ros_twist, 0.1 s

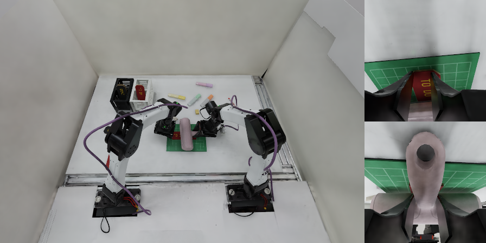R 311 -80 28, -2 38 -93, -100 -4 0, 29. L 313 64 22, 1 17 -99, 98 -18 -2, 24. Camera -110 19 852, 52 -3 -85, -4 -100 0

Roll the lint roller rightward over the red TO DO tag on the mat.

right_twist: {linear: {x: 0.000, y: -0.031, z: 0.004}, angular: {x: -0.01, y: -0.01, z: -0.05}}
right_gripper: {position: 0.000}
left_twist: {linear: {x: 0.000, y: 0.000, z: 0.000}, angular: {x: 0.00, y: 0.00, z: 0.00}}
left_gripper: {position: 0.024}
